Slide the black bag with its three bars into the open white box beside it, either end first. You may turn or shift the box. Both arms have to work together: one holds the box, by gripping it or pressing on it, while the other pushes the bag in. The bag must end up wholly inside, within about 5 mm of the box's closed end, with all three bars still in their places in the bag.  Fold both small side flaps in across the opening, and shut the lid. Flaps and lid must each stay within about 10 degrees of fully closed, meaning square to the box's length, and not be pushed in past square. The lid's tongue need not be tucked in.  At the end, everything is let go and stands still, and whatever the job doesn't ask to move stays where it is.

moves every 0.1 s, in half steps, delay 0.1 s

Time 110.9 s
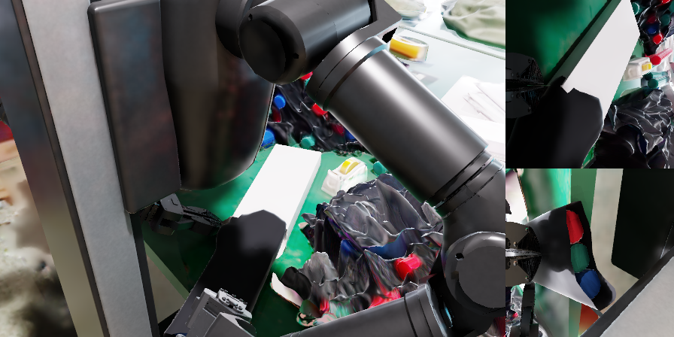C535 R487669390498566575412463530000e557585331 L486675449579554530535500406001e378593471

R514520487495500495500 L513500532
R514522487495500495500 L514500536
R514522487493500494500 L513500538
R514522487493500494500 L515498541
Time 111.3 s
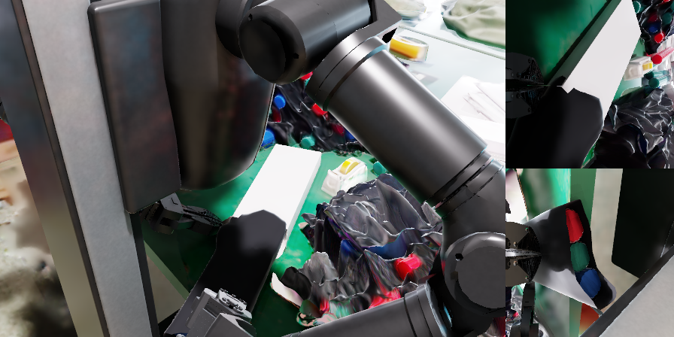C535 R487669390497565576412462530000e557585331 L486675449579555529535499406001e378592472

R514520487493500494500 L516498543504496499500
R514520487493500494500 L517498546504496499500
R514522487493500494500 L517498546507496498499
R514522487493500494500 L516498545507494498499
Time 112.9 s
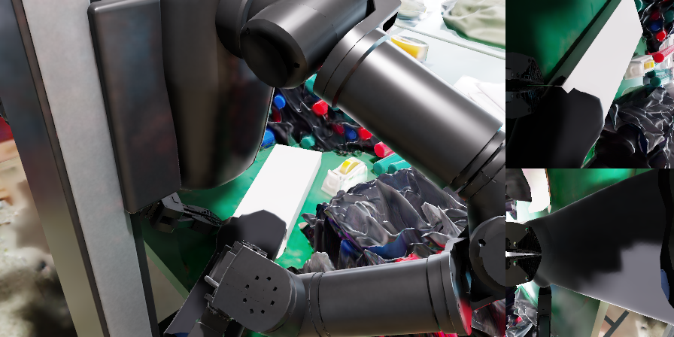C535 R497666414497568574412463530000e565581336 L486676449579555527534498406002e378592473

R547494617500500498500
R544492620e520512542
R540492611e515516541
R535494599
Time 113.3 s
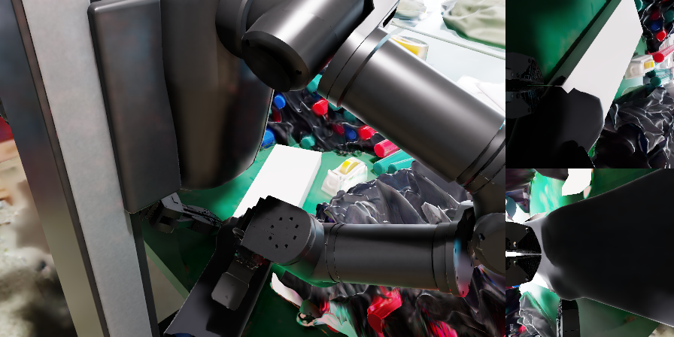C535 R504666436497568573412464531000e569583344 L486675448579555527534498406002e378592473

R527498581
R524498568500500498500
R517500537
R510498517
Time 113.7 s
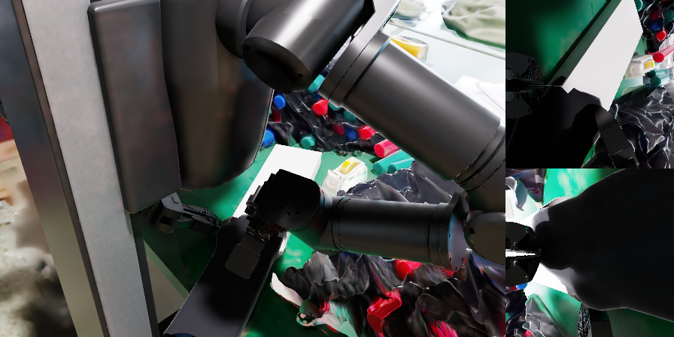C535 R508665449497568573412463530000e571586351 L486675448579555527534498406002e378592473

R504502501
R504502499
R504502499
R504502499
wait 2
R505508512
R505514522
R503512521
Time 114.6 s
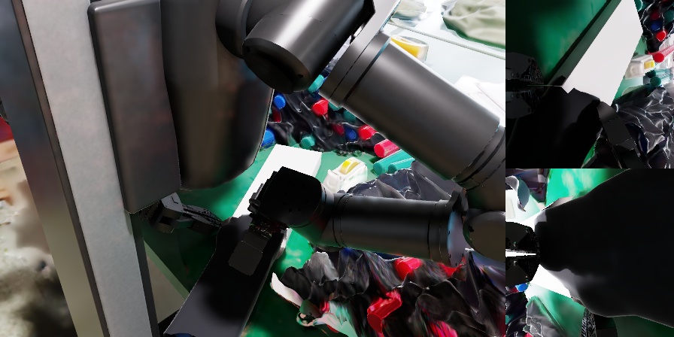C535 R509667450498569573412464531000e572587353 L486675448579555527534498406002e378592473

R501510513
R500512506
R499512504
R500512500
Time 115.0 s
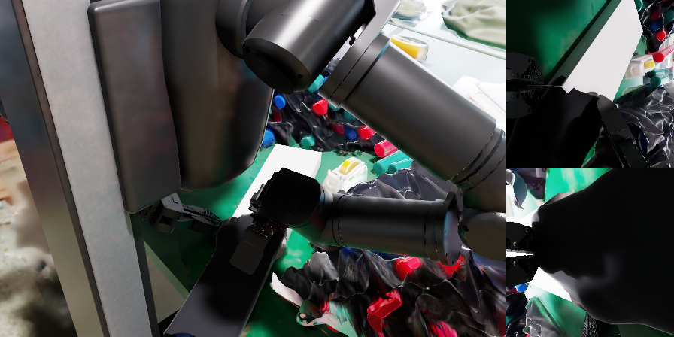C535 R509668452497568573412464531000e571588354 L486676448579555527534498406002e378592473

R500500500
R500500500
hold
hold
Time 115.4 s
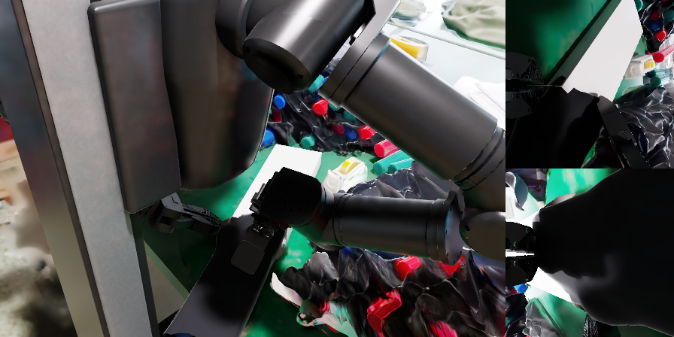C535 R510668452498568573412464531000e572587354 L486676448579555527534498406002e378592473

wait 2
R497490497501500502500
R494482490
R489486468
R484494455
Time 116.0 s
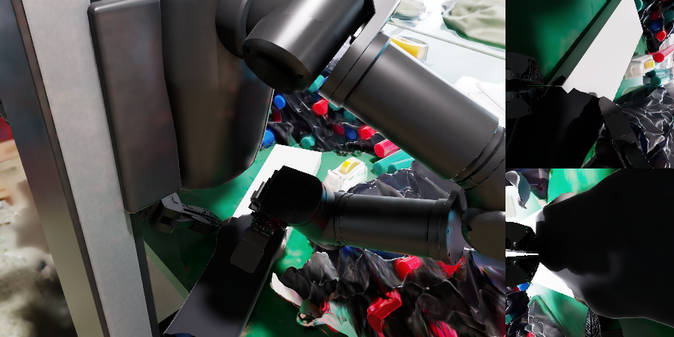C535 R509665450497567574412463530000e571586352 L486676448579555527534498406002e378592473

R482502450
R487500462
R489504470
R490508475
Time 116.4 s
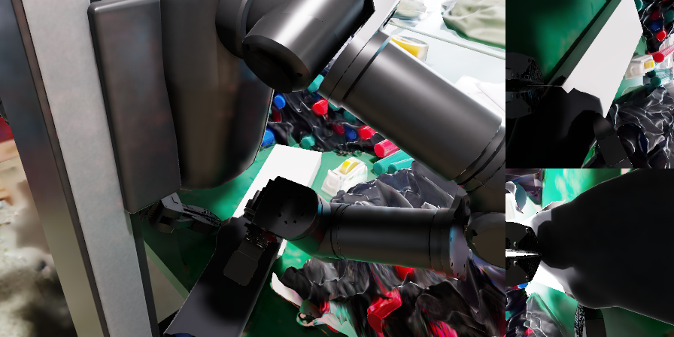C535 R506666443497567574412463530000e570585348 L486676448579555527534498406002e378592473

R493510478
R497510481
R497508489
R498510493
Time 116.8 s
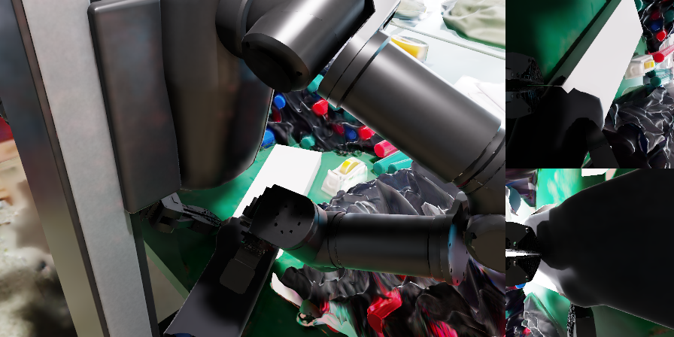C535 R505667440497568574412463530000e570585347 L486675448579555527534498406002e378592473

R499508496
R497506497
R496506499
R496506499
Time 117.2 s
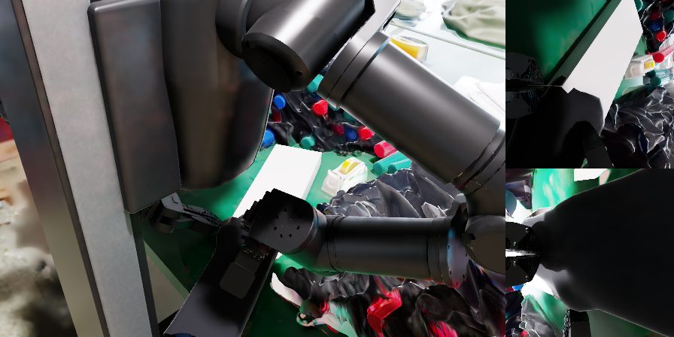C535 R505669440497568574412463530000e569586347 L486675448579555527534498406002e378592473

R499508498
R499510496
R500508494
R500508494
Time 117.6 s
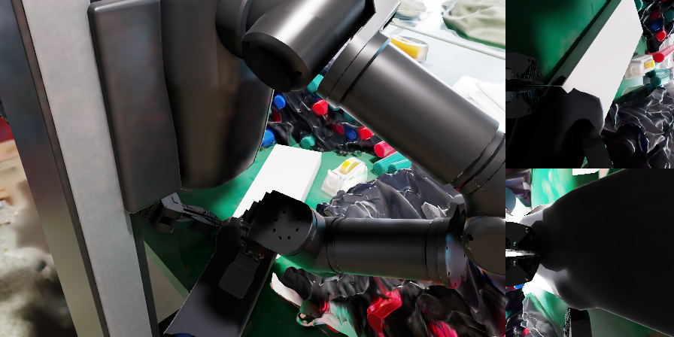C535 R505669440497567574412462530000e569586347 L486676448579555527534498406002e378592473

R500508494
R500508492
R500508492
R500508492
R500508492
R500508494
R500508494
R502508492
R502508492
R500508494
R500508494
R500496494
R498484493
R497480495
R496482493
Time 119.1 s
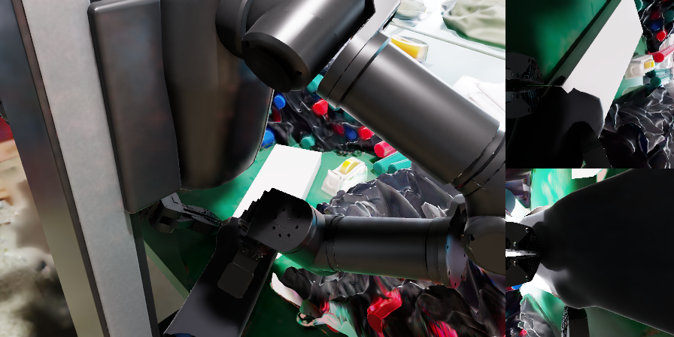C535 R504668439497568573412463531000e569585346 L486676448579555527534498406002e378592473

R494488482
R492492473
R490492473
R490492473
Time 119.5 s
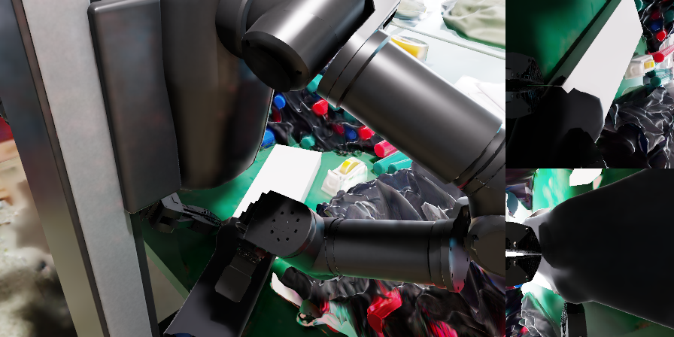C535 R503667434497568573412464530000e569584344 L486676448579555527534498406002e378592473

R488492472
R489492477
R491492477
R492492475
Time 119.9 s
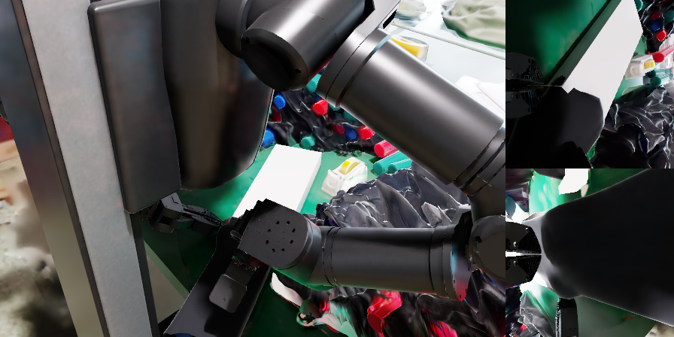C535 R502666429497568573412464530000e568583341 L486676448579555527534498406002e378592473

R490494473502500500500
R490496473
R491496471
R491494471
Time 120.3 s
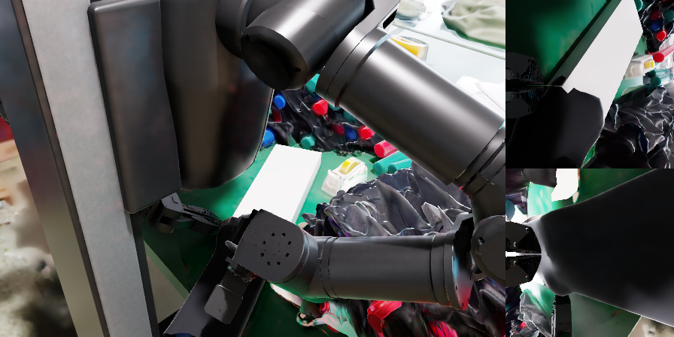C535 R500665424497567574412464530000e567581338 L486676448579555527534498406002e378592473

R492496475500500500500
R491496477
R492496475
R491498471
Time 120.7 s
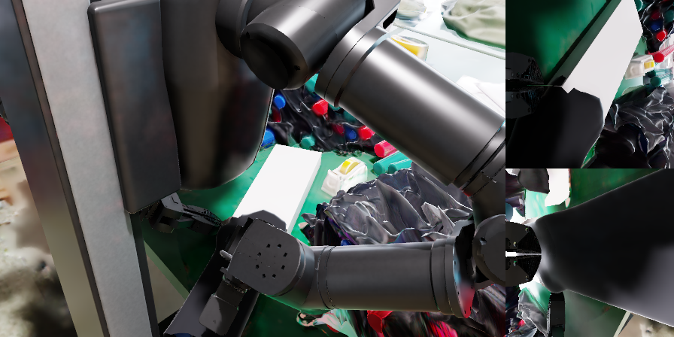C535 R498665418497567574412464530000e566580336 L486676448579555527534498406002e378592473

R491498471
R490496473500502500500
R490496473
R489496477
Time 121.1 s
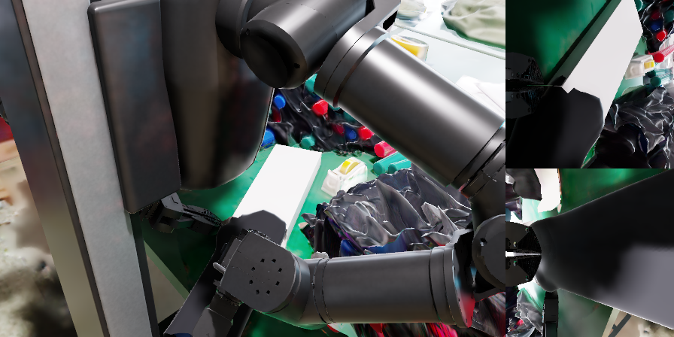C535 R496665413498568574412464530000e564580334 L486676448579555527534498406002e378592473

R492498475
R492498475
R490498473
R490498473
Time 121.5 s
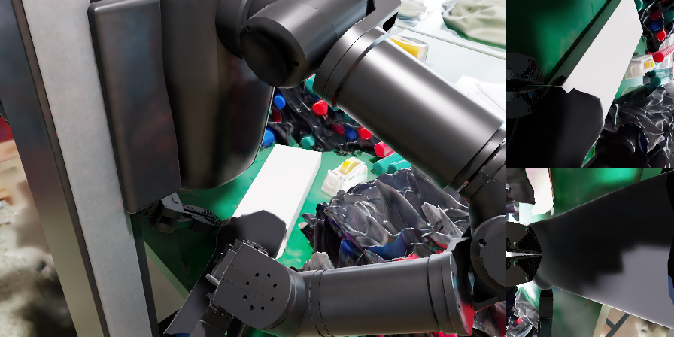C535 R495666408498568574412464530000e563580332 L486676448579555527534498406002e378592473

R491498471500500498500
R491498471
R489498477
R489498479
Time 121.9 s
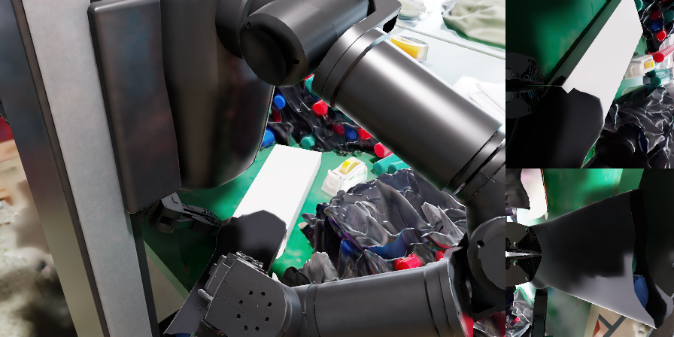C535 R493666402499568573411466530000e562580331 L486676448579555527534498406002e378592473

R489498477
R488498474
R488498474
R485498476
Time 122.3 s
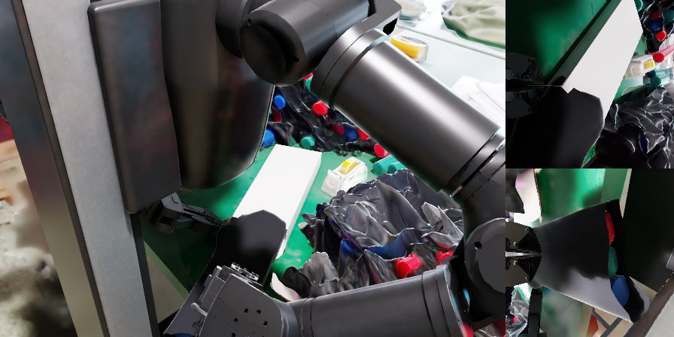C535 R492667396499568573411466530000e560580330 L486676448579555527534498406002e378592473

R485500476
R487500476
R489500479500500500500e486500488
R490498483e488500489
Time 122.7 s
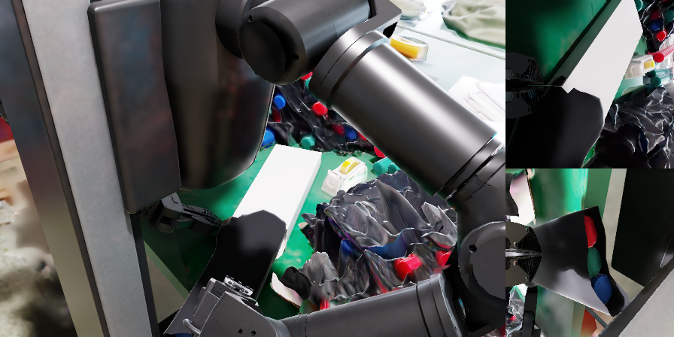C535 R489667391499568573411466530000e559581329 L486675448579555527534498406002e378592473

R495502486
R500506490
hold
R499500504
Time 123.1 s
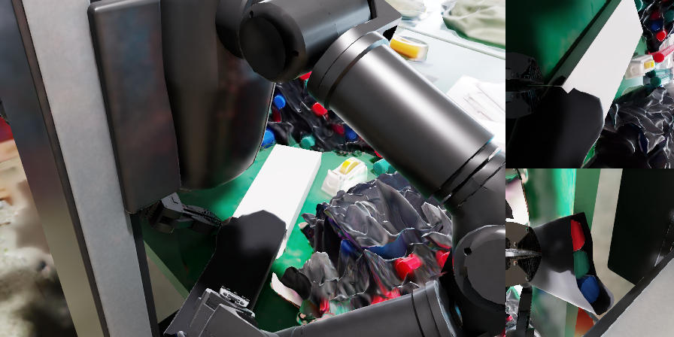C535 R489669388499569573411467530000e557581328 L486675448579555527534498406002e378592473

R499500506
R499502506
R500504506
R501508504
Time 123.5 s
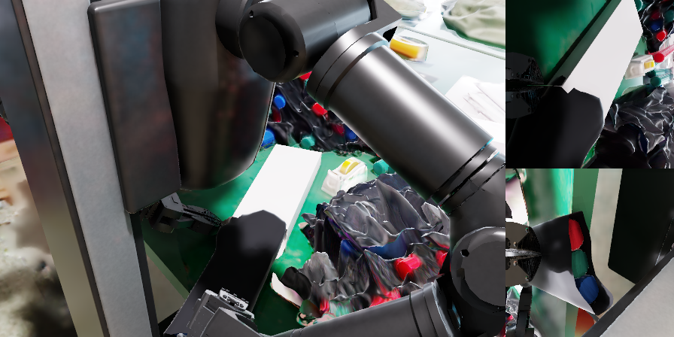C535 R488669388498568574411465530000e557582328 L486675448579555527534498406002e378592473

R501512502
R504516501 L500498500
R505518497 L500496500
R507518496 L501494502
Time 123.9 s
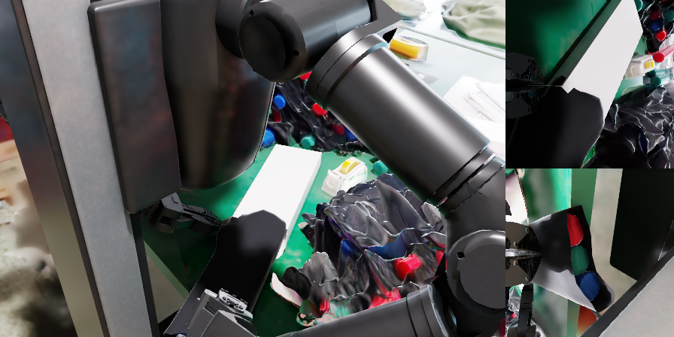C535 R488669389498566575412464530000e556583329 L486675448579556527534498406002e378592473

R508518494 L501494504
R510516494495500495500 L502494507
R510516494495500495500 L504494509
R510518494 L506494510
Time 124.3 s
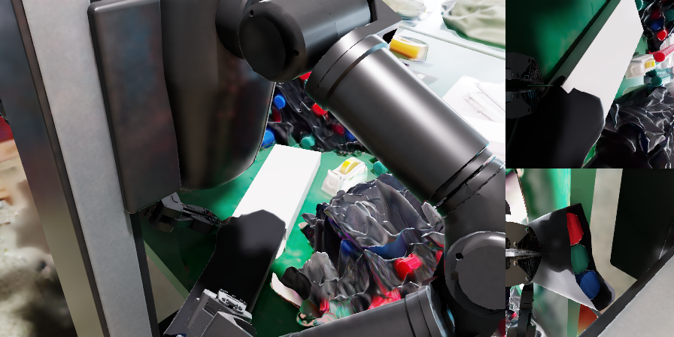C535 R487669389498566575412464529000e556583329 L486675448578556526533498406002e378592474

R510518494 L507494512
R510516494 L508492516
R510516494 L508492516
R510516494 L510492519
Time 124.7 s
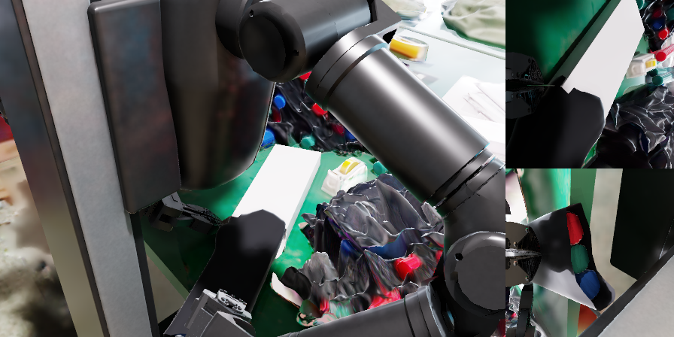C535 R487669389498566575412464530000e556583329 L485675448578557526533497406002e378591474

R510516494 L509492521
R510516494 L511492521
R510518494 L512492526505496497499
R510518494 L514492528505496497499
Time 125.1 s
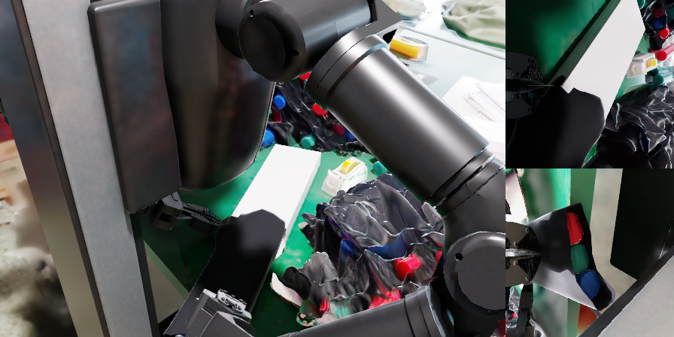C535 R487669390498566575412464529000e556583329 L485675449578557525532497405002e378591475

R510516494 L514492528503496497499
R510516492 L514492528503496497499
R510516492 L514490528505496495499
R510516492 L514490528505496495499
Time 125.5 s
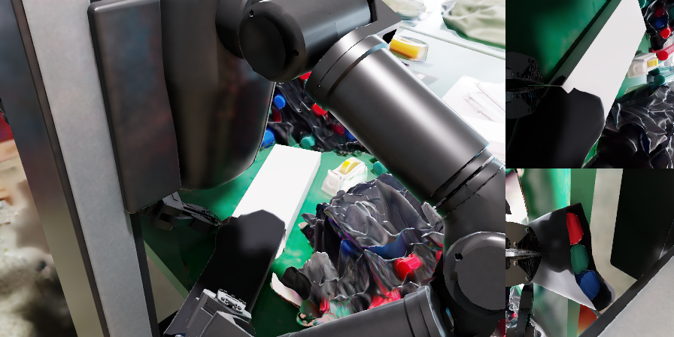C535 R487669390498566575412464529000e556583329 L485675449578558525532497405002e378591475

R510516492 L514490528505496495499
R510516492 L514490528505496497499
R510518492 L512492526505496497499
R510518492 L513492524505496497499
R510516492 L511492523503496495499
R511516490 L511492523503496495499
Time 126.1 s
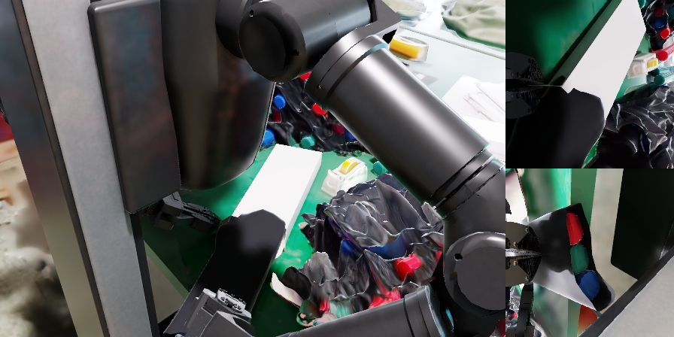C535 R487669390498566575412464529000e556584329 L485675449578557525532497405002e378591475

R511518490 L511492523505496497499
R511518490 L511492523505496497499
R511516490 L511492521505496497499
R511516490 L511492521505496497499
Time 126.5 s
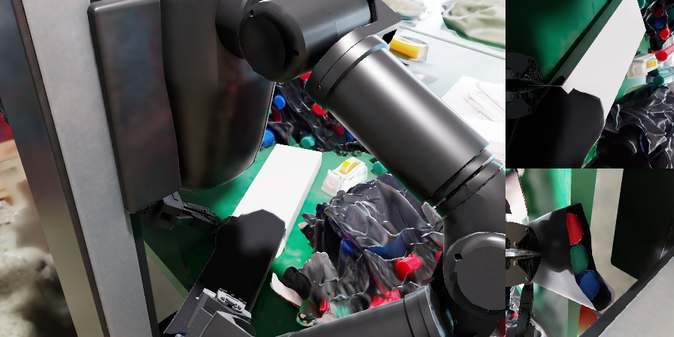C535 R487669390498566575412464529000e556584329 L485675449578557525532497405002e378591475

R511518490 L511492521503496497499
R511518490 L511492521503496497499
R511516490 L511492521503496497499
R511516490 L511492521503496497499
R511520490 L511490523503496497499
R511522488 L512490526503496497499
R511522488495500497500 L514488528505496497499
R512522486495500497500 L516488529505498497499
R512522486493500496500 L515486531503496495499
